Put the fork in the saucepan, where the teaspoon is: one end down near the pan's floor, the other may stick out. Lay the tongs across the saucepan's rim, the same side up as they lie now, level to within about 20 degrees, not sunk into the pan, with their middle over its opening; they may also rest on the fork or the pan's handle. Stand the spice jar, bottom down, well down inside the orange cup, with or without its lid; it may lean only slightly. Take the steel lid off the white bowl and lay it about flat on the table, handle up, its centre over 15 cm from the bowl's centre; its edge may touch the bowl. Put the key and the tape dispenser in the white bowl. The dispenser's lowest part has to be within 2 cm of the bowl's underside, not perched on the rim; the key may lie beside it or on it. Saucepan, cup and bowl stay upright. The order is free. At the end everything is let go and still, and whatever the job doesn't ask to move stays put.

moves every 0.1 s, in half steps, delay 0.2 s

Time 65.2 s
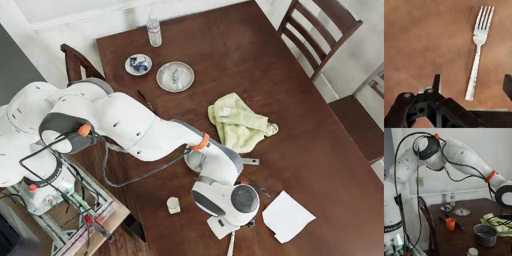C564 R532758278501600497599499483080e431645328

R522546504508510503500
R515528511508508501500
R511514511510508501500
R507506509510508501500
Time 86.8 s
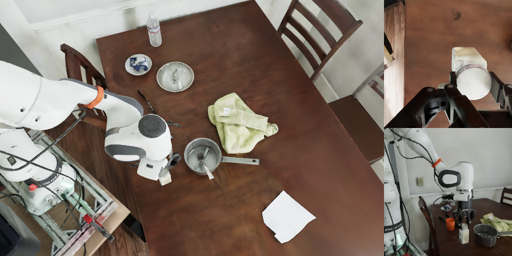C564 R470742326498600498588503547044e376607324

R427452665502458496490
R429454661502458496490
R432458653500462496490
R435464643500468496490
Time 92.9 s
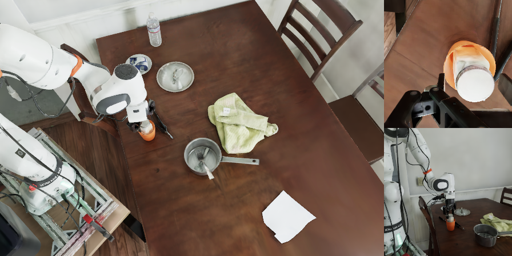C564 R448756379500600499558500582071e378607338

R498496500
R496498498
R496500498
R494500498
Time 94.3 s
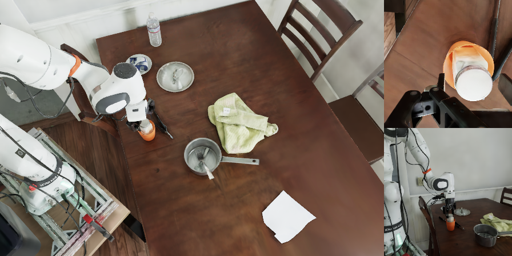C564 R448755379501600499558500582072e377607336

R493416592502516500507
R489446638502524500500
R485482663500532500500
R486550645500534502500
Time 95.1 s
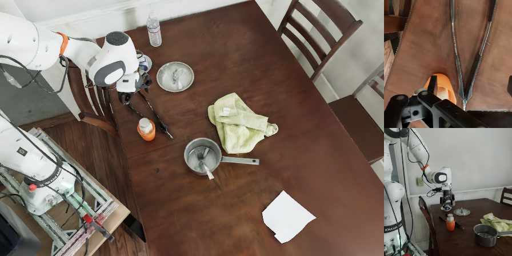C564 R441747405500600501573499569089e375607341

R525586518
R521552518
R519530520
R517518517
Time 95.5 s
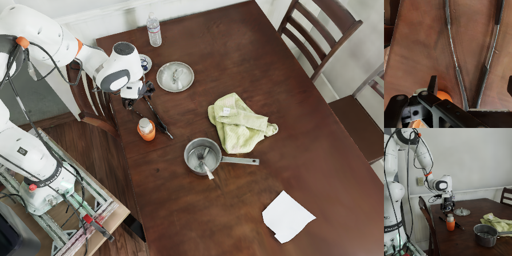C564 R441762407500600499577501564089e381612354

R517514515
R515514515
R513514513
R511516511
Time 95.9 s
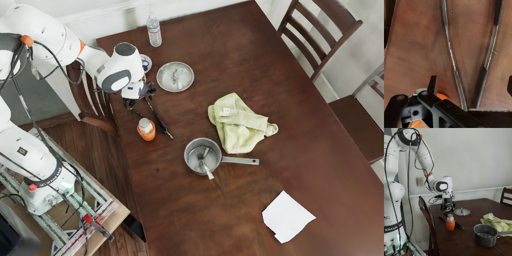C564 R442763408500600499577501564089e382613356

R508514507
R506510504
R502504502
hold
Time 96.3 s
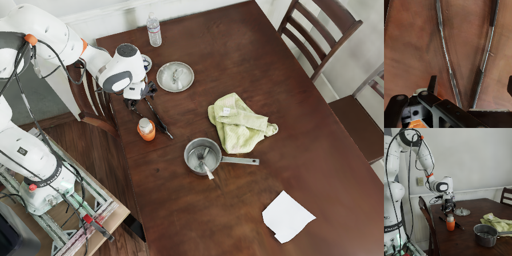C564 R444765409500600500577500564089e383614358

R498496500
R498494500
R498496500
R498496500
R496496498
R496496498
R496496498
R496496498
R500516496500498500500
R502538494500494500500
R502556494500492500500
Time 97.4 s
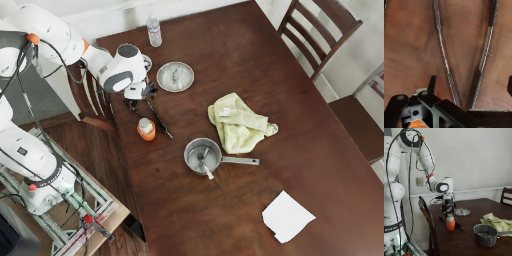C564 R444765409500600500577500564089e384615359

R503566492498492500500
R505566492498494500500
R509560493
R510548497
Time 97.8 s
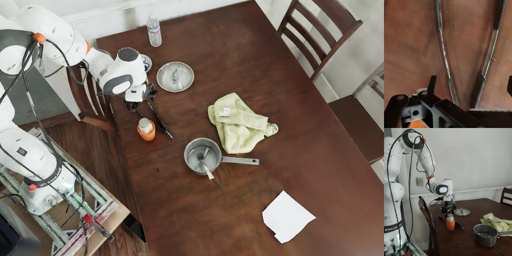C564 R443770409500600501574500567089e386617362

R512538499
R512534501
R512532503
R510532503
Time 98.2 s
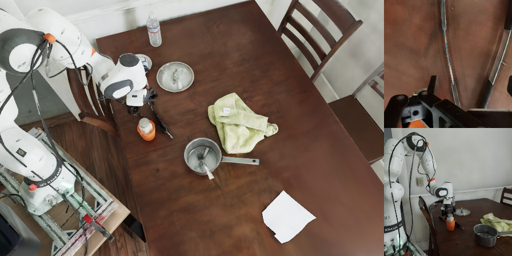C564 R443776408500600500574500568089e388620366

R510534503
R510528501
R510524501
R510518501
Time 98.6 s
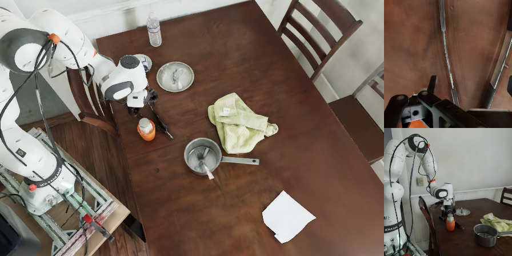C564 R443778408500600500574500568089e390621367

R510516501
R510514501
R510514501
R508512501
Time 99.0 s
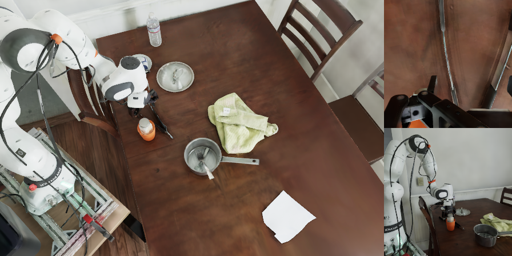C564 R443779408500600500574500568089e390622368

R506510500
R502506502
hold
hold
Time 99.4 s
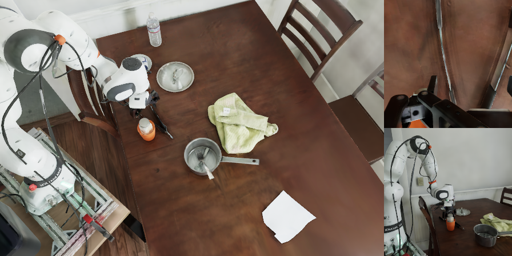C564 R445781408500600500574500568089e392623369

hold
hold
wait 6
R498496498500498500460
R498496498500498500460
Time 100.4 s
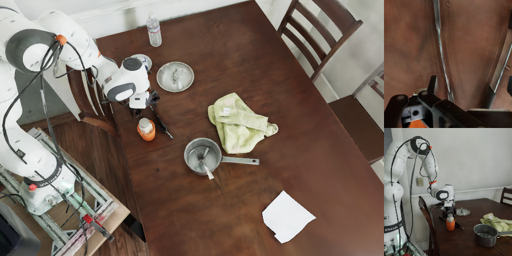C564 R445781409500600500574500568089e392623369

R498496498500498500460
R498496498500498500460
R498496498500500500460
R498498498500500500460
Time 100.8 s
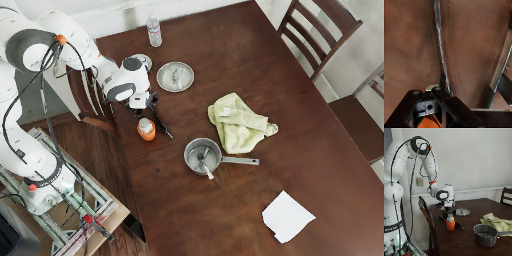C564 R445781409500600500573500568063e392623369

R496500496500500502460
R496502496498500502460
R496502496498500502469
R498502496498500502479
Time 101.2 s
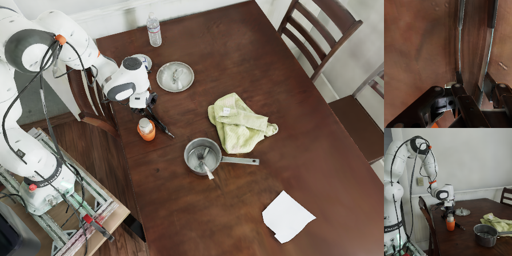C564 R445781409500600500573499568026e392623369

R498502496498500502480
R498502496498500502480
R498502496498500502480
R498502496
hold
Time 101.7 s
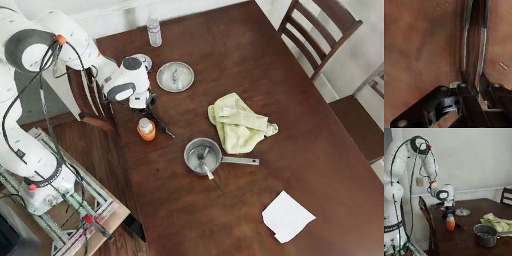C564 R445781409500600500573500568020e392623369

hold
hold
R502484500
R502468500
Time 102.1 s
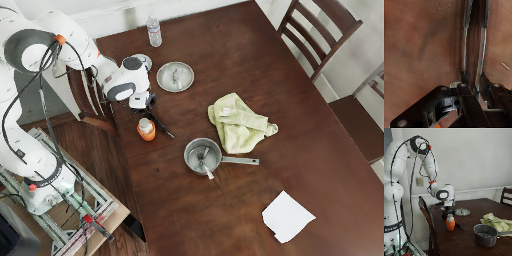C564 R444781408499600500573501568020e392623369

R502426502
R503384508
R501342510
R497314510506502496490
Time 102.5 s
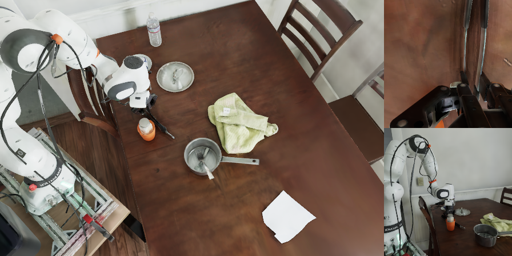C564 R445778407498600498572503569020e390621366

R502306496506492496490
R510308481506480496490
R541354443506464496490
R569400411506448496490
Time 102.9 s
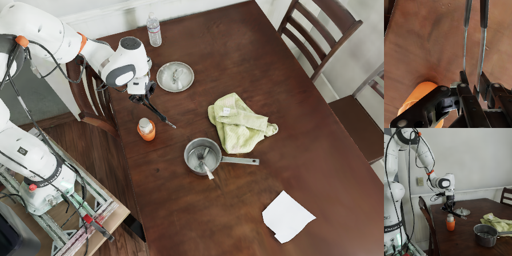C564 R446754408498600498570503571020e381612352

R595450385504434496490
R612484372502424496490
R616500375502416496490
R620506381500412496490
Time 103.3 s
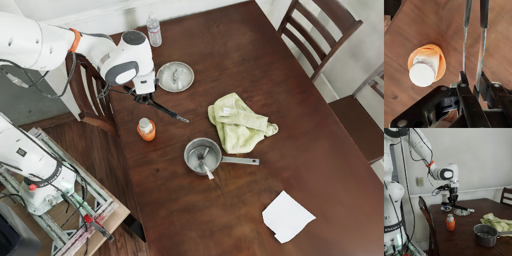C564 R456739394498600500549501587020e376607338

R627506388500410496490
R635506394502410496490
R639508395502414496490
R643510393500416496490
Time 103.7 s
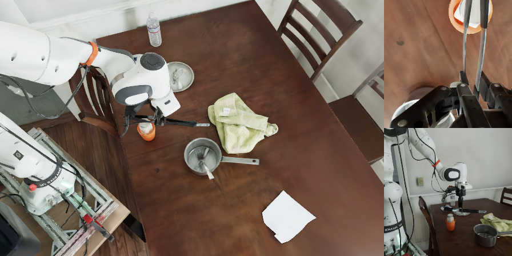C564 R471739372498600500506501600020e380608336

R639512397500426496490
R636514402500434496490
R618524423500448496490
R605534440498460496490
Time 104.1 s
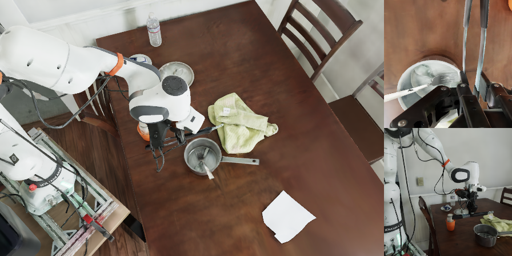C564 R487741354498600501466499594020e389611340

R576542472498474496490
R554544498500484496490
R541532515500492496490
R537516519502496494490
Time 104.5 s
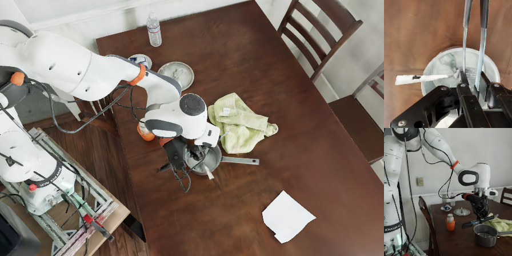C564 R497745342498600500448499586020e398615343

R537504515503498492490
R537498513503498492490
R535496511503500492490
R535498511503500492490
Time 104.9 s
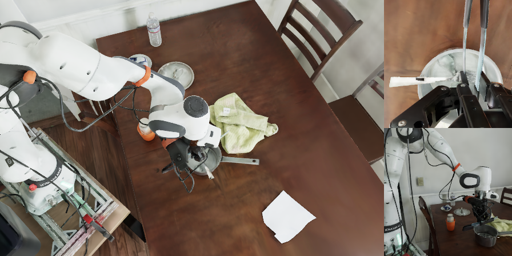C564 R498748343496600499446499584020e401617345

R529500508503500492490
R522502504
R510504501
R504502500
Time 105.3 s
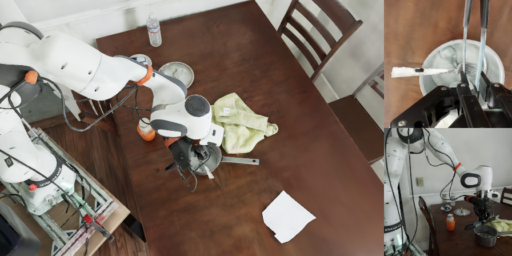C564 R501748344499600500446499584020e401618345

hold
hold
hold
hold
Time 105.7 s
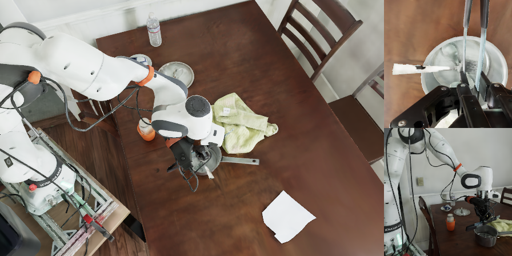C564 R502748344500600500446500584020e402618346

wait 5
R498518500
R496534500
R496546498
R494554496
R496544496
R496538496
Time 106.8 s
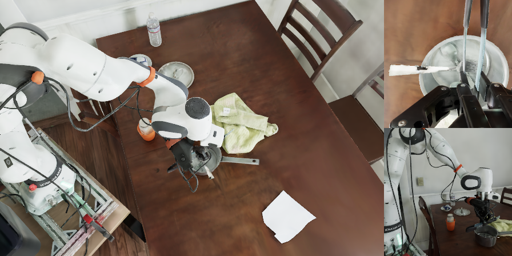C564 R502751344500600501446499584020e403619346

R498530498
R498528498
R498526498
R498528498
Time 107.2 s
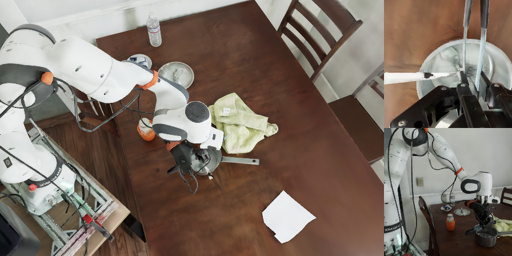C564 R502756344500600501446499584020e406621347

R498528496
R498524496
R498518496
R498512498
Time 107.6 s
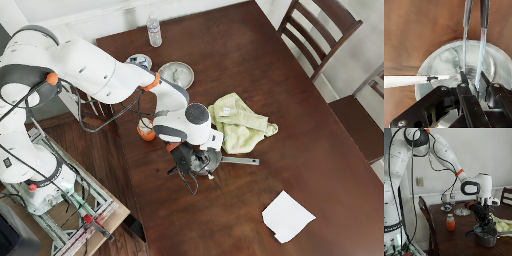C564 R502759344500600501446499584020e407622348

R500510498
R500508498
R500508498
R498506498
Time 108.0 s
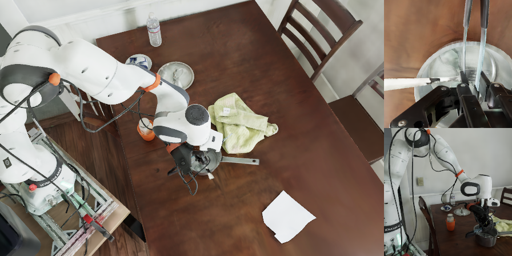C564 R502760344500600501446499584020e408623348

R498506498
R498504500
R498504500
R498504500
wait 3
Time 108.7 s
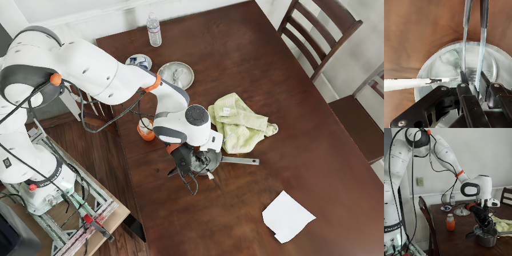C564 R502760344500600501446500584020e408623348

hold
hold
R498498500500500500540
R498498500500500500540
R498498500500500500540
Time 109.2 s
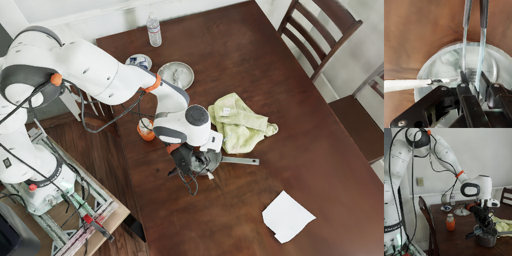C564 R502761344500600500446500584020e408623348

R500496500500500500540
R500496500500500500540
R500494500500500500540
R500494500500500500534
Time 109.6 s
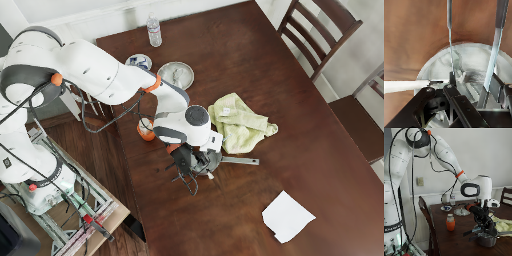C564 R502761344500600500446500584050e408623349

R500494500500500500526
R500478500500500500517
R500464500500500500508
R500422500
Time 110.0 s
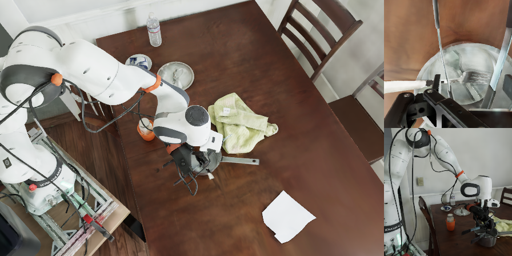C564 R502761344500600500446500584084e408623348

R496386498
R492370497
R490368499
R486398499
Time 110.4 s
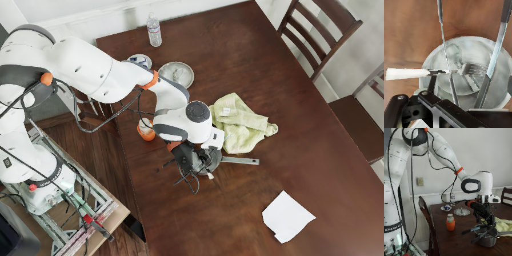C564 R503752344501600501445500584088e405620346

R486428499
R486464497496502504500
R488486497494502504500
R490498495494502504500
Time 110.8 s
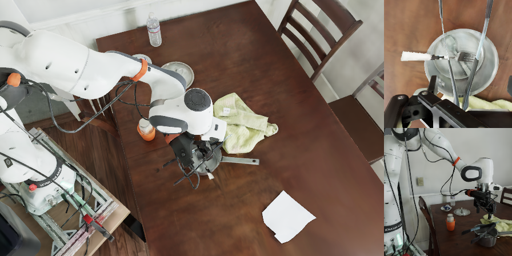C564 R503737344502600503445499584088e397615341

R490500495494502504500
R491500493494502504500
R491500493494502504500
R492500495496502504500
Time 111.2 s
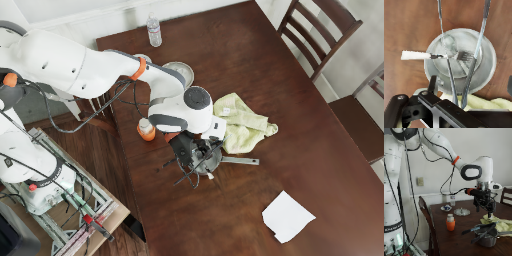C564 R503736345502600503445499584088e396614341

R496498498
hold
hold
hold
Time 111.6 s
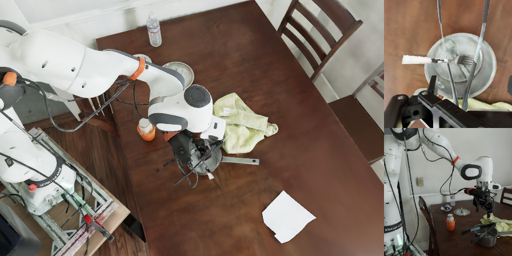C564 R502736344500600500446500584088e396614341

hold
hold
hold
hold
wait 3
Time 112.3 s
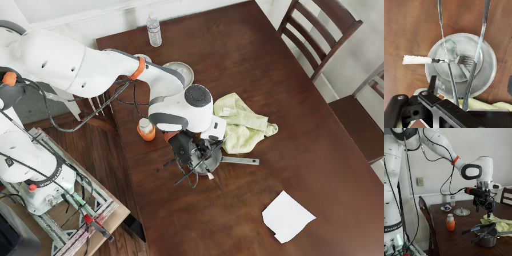C564 R502735344500600500446500584088e396614341

hold
hold
hold
hold
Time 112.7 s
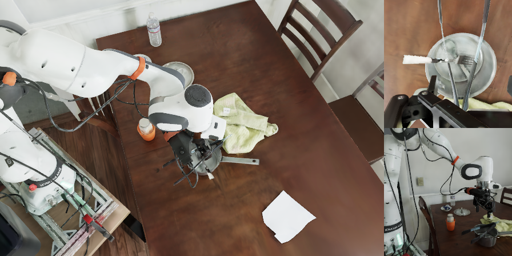C564 R502735344500600500446500584088e396614341

hold
hold
hold
hold
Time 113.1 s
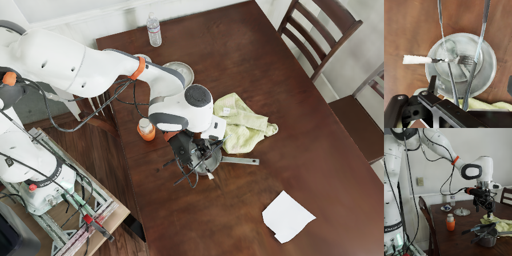C564 R502735344500600500446500584088e396614341

hold
hold
hold
hold
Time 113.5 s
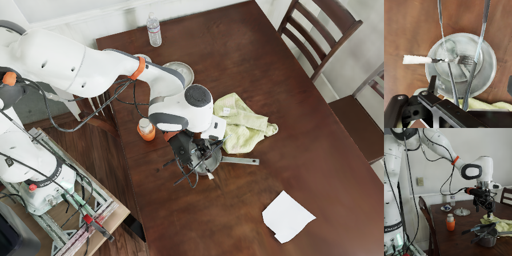C564 R502735344500600500446500584088e396614341

done
